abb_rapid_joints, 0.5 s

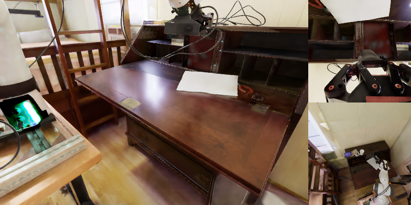R joints -2 11 -30 -120 105 145 -120, 632 -311 248, 87 5 -49, -5 100 1, 50. Camera -34 -640 281, 65 59 -48, 67 -74 -1
MoveAbsJ [-2.5,11.4,-30.5,-120.4,105.4,144.6,-119.5], vmax, fine, tool0;
g_MoveTo 50.4;

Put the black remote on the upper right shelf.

MoveAbsJ [-8.8,24.2,-32.0,-110.4,114.4,136.2,-123.5], vmax, fine, tool0;
g_MoveTo 10.1;
